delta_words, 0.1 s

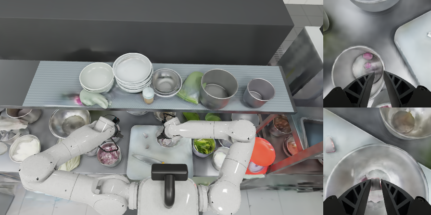R 51 1158 459, -13 96 26, 88 -1 48, 18. L -258 1121 464, 3 95 33, 89 13 -44, 26. Camera 1244, 1 87 49, 100 -2 0

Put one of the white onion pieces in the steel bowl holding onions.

R right 1 down 13 away 5 tipnear 1 close 18 L right 8 down 7 near 10 tipnear 2 ccw 1 tipleft 2 open 1
